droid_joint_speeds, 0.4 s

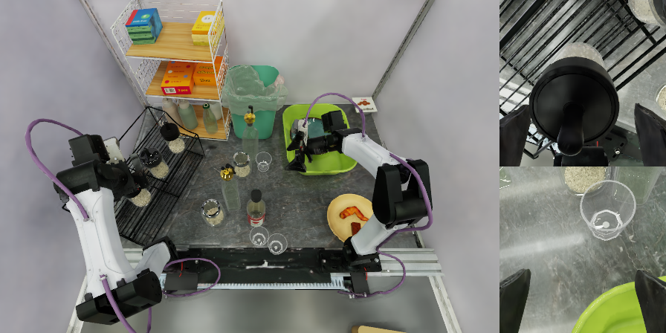R joints 9 100 68 -32 -59 -54, 342 -110 137, 10 89 -44, 99 -15 -7, 84. L joints 23 57 73 -77 -2 -1, 170 381 241, 45 21 -87, 43 -90 0, 82. Camera -114 17 859, 50 2 -86, 0 -100 -2

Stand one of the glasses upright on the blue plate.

[0.36, 0.06, -0.16, 0.54, 0.53, 0.53, 0.00, 0.03, -0.21, -0.05, -0.13, 0.06, 0.06, 0.00]
